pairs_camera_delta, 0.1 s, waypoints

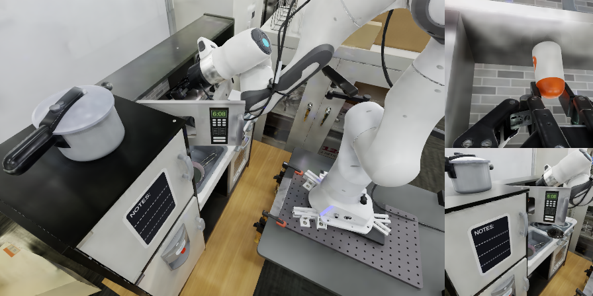R -167 -182 727, -77 22 60, -29 72 -63, 28. Camera 691, 0 -66 -75

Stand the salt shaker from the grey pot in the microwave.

position x=-17 y=+1 z=+6 rotation rx=+0.1 ry=-0.2 rz=-0.2 grip=-27
